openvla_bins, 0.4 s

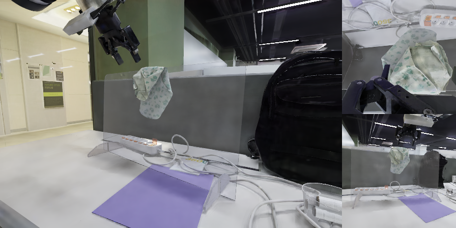R -140 -172 571, 37 73 57, -78 -8 62, 88. Camera 303, 1 -99 -12

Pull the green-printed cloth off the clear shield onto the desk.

129 128 130 128 128 128 255
